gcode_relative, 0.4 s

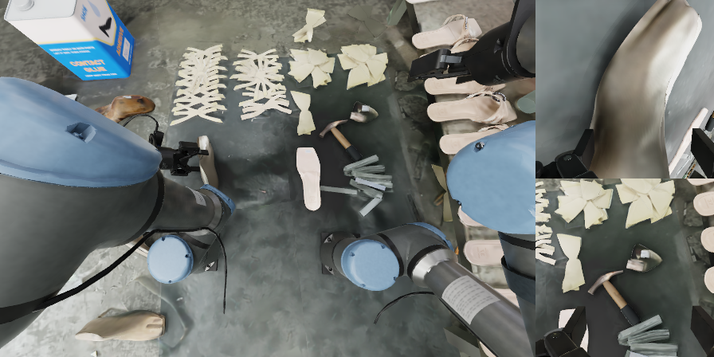R 379 -317 410, 46 -2 -89, -4 -100 0, 88. L 316 251 48, 16 -74 -65, 51 -50 70, 82. Camera 88 -3 751, 23 2 -97, 2 -100 -2

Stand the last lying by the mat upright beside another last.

T2 G91 G1 X-9.0 Y36.4 Z34.6 A1.2 B1.1 C-0.3 S87.4
